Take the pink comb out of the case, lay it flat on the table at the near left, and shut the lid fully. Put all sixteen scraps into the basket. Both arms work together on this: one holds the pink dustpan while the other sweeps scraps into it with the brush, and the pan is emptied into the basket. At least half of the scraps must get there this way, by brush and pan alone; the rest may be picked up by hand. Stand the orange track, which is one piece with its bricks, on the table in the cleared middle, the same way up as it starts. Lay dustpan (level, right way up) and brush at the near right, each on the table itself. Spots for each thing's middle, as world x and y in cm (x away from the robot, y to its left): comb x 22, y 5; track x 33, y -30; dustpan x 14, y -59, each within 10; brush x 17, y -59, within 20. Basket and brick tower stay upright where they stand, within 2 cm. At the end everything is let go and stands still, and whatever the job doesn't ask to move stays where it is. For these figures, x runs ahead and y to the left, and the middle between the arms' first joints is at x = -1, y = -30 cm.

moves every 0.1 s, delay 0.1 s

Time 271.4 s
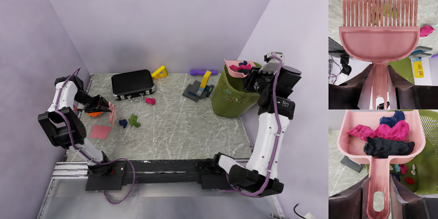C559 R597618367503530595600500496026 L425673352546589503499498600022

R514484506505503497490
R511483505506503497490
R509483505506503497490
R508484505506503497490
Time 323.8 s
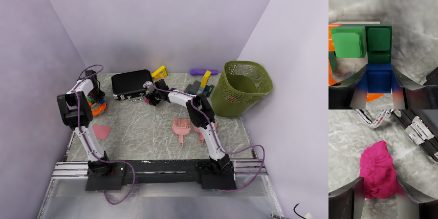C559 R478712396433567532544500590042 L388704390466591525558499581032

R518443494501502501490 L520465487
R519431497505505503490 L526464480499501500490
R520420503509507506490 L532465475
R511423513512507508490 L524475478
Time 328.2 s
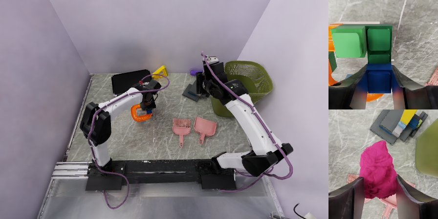C559 R550637369499560580599492507042 L477689367492590542597497524032

R544437508515513507490 L539513500499515502490
R533445508514509506490 L532513497498513502490
R531451509512506506490 L533513496498514502490
R531456512510504505490 L533512497498514502490
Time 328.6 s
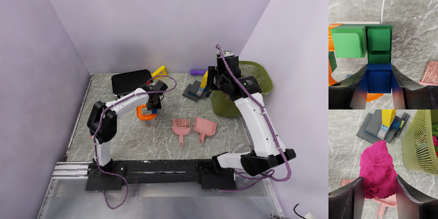C559 R562629369508558581600494494042 L487691367497590543599497514032

R539455516509504504490 L538512500498515502490
R529458514510502503490 L530512498498513502490
R527461515510499502490 L526516494498512502490
R528463516509497502490 L521518493497511503490
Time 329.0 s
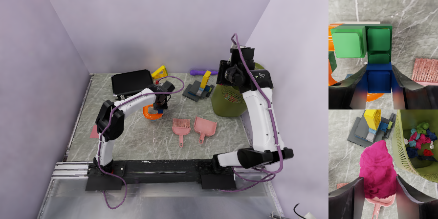C559 R574625372513560579599497486042 L497693368502590544600497502032

R536461521509497502490 L523520497498511502490
R530462519510498501490 L519518499498509502490
R527464519509496500490 L513519497498507502490
R526465519508495499490 L508519497499505501490
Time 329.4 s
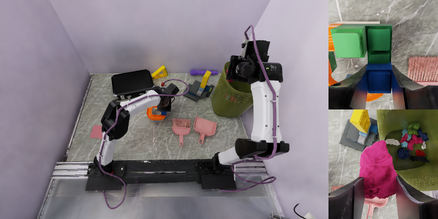C559 R585624376513564575599499484042 L503697368504591542600498494032

R535462523509495499490 L507520497499504501490
R531466518509497499490 L505519497499503501490
R529476516508496499490 L502525494498503502490
R528481515508495498490 L500529492497503503490
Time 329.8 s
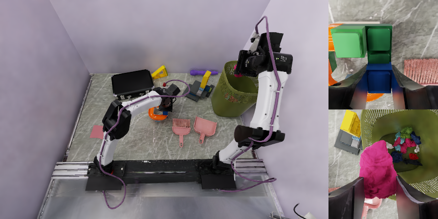C559 R595622381513567574599500483042 L505698369507589544600496493032

R534483518509495498490 L498533491496503504490
R535493518510496497490 L498529491496503504490
R527500515512496497490 L498524491496503504490
R518503514513495496490 L498519491497502503490
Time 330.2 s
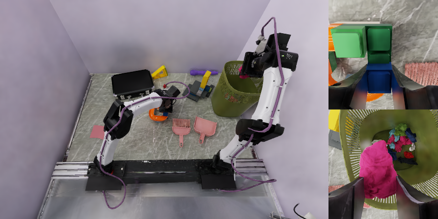C559 R604629383510572568599502483042 L505702370506590544600497492032

R514488515518495494490 L498516491497502503490
R514470517524496492490 L497517491497502503490
R514462517525497491490 L496517490496502503490
R513462516524497492490 L496515491497502503490
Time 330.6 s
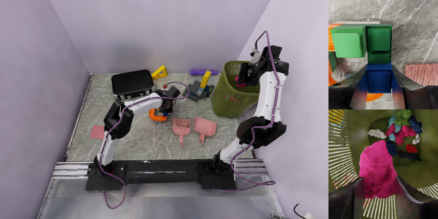C559 R606643382507577564599504485042 L505703369506590544600497492032

R512462517522497492490 L498510494498502502490
R512464517521498493490 L500505497
R511464516520498493490
R510463514520498493490
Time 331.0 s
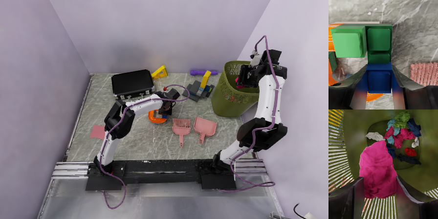C559 R607646383507575566599504485042 L504706367505591542600499490032

R511462514520498492490
R511461514520498492490
R510459514520498492490
R510457514520498493490
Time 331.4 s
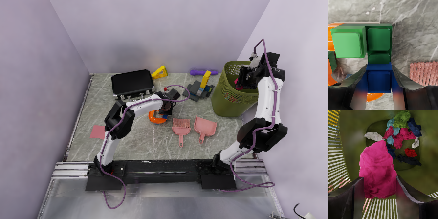C559 R608649383507575566599504486042 L505706367505591542599499490032

R509455514519498493528 L500500500500499500529
R509454513519498493528 L500500500500499500529
R508454513519498493527 L500500500500499500528
R508454513519498493500
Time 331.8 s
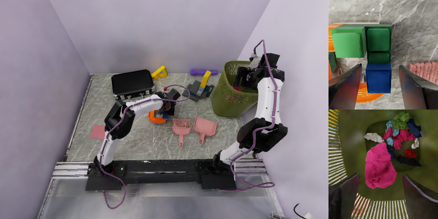C559 R608649383507574567599504486067 L505706367506591542599499490059

R508457512518499493500
R506465512515499494500
R505476512510499496500
R504487511506500498500
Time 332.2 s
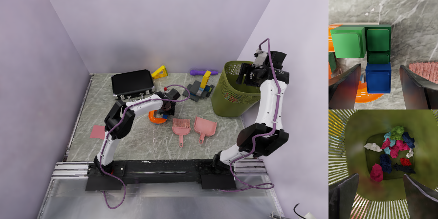C559 R609640384509565576599501487069 L505706367506591542599498490060

R503496508
R502503505
R501507502
R501508501
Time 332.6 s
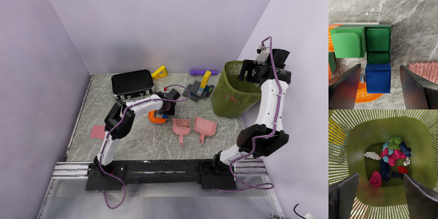C559 R610636386510560580599499488069 L505706367506591542599498490060

R501508501
R501508501
R500506500
R500503499
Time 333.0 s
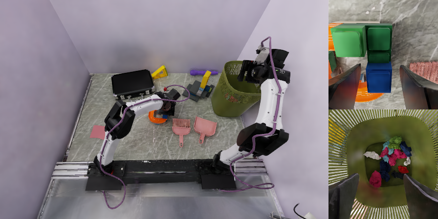C559 R610637387510561579599500488069 L505706367505591542600499490060

R500502498
R500501498
R500501498
R500501498
R500501498
R500501498
R500501498
R500501498
R500501498
R500501498
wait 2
R500496496 L500492501
R499492494 L500486501
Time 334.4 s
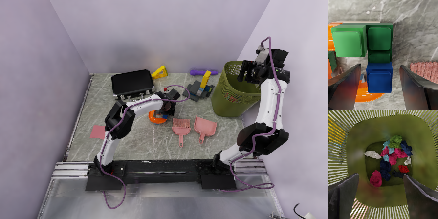C559 R610638387510562578599500488069 L505706367505591541600499490060

R498482490 L500471500
R498471486 L500459500
R497462483 L499445494
R496461479 L497434487
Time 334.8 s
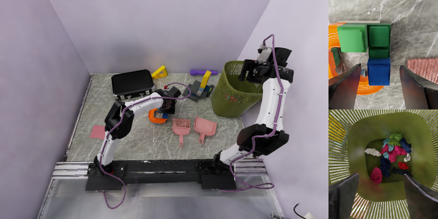C559 R610633384510562578599500487069 L505700368505591541600499490060

R495474482 L495440484
R495486487498498500500 L494448484
R496498492496498501500 L493459486
R496501495497497501500 L493469489
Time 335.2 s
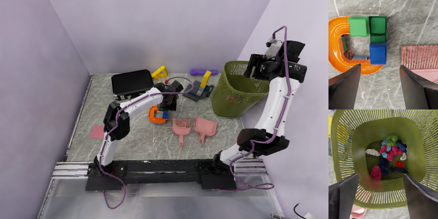C559 R610623379512560579599500485069 L506687365505591541599500490060

R498498498498497500500 L494474493
R498498499 L495473495
R498496500 L497472496502500498500
R498496500 L498471496502500497500
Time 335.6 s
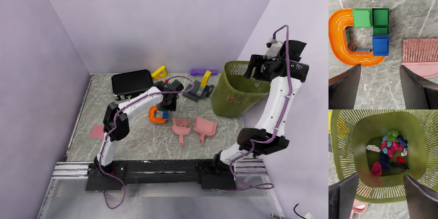C559 R610623377512562578599500485069 L505685363503592539599502490060

R498496501 L498473496502500497500
R498497502501497499500 L498477496502500497500
R498498503501497500500 L498481496502500497500
R498499503501497500500 L499481497502500497500
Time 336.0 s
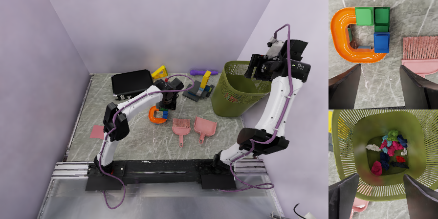C559 R609622377512562578599500485069 L504682363502592539599502490060

R498499503501497499500 L500481498503500497500
R498499503500497499500 L500481498503500497500
R498499503500497499500 L500482499503500496500
R498499503 L500485501502500497500
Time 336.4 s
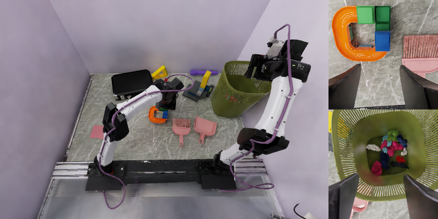C559 R610622377512562578599500485069 L504680362503592540599501490060

R498499502 L500492501
R499499501
L500507499
L500508499
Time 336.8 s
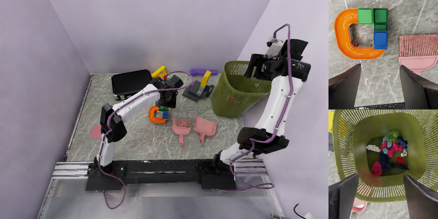C559 R609622377510562578599500487069 L504675362506590542599498490060

L500507499
L500507499
L500507499
L500507499
L500507499
L500507499
L500507499
L500506499
L500506499
L500504499
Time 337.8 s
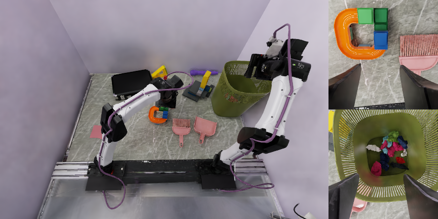C559 R609622377510562578599500487069 L504676362505591542599499490060

L500502499
hold
hold
hold
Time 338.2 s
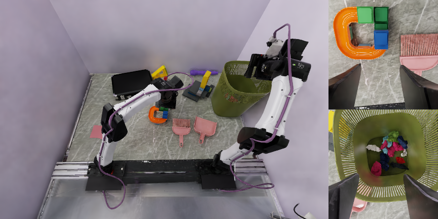C559 R609622377510562578599500487069 L504677362505591541599499490060

hold
hold
hold
hold
